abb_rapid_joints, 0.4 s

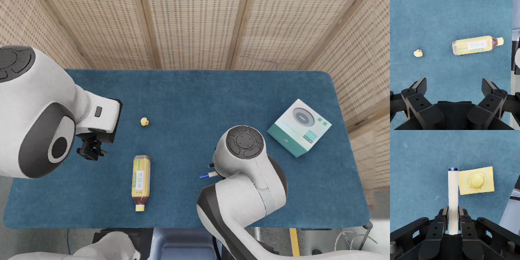R joints 33 -27 -6 -165 -5 139 55, 299 -96 169, 0 0 -100, -94 -35 0, 14. L joints 0 -41 -1 -153 -1 114 46, 337 242 314, 3 0 -100, -100 2 -3, 85. Camera 175 -10 863, 35 2 -94, 9 -100 1
T_ROB_R: MoveAbsJ [33.0,-26.7,-6.5,-165.2,-4.7,138.7,55.2], vmax, fine, tool0;
T_ROB_R: g_MoveTo 13.7;
T_ROB_L: MoveAbsJ [-0.2,-41.2,-0.9,-152.9,-0.5,113.5,45.6], vmax, fine, tool0;
T_ROB_L: g_MoveTo 85.0;

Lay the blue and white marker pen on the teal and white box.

T_ROB_R: MoveAbsJ [23.9,-23.2,-16.1,-156.9,-8.6,134.2,44.6], vmax, fine, tool0;
T_ROB_R: g_MoveTo 0.4;
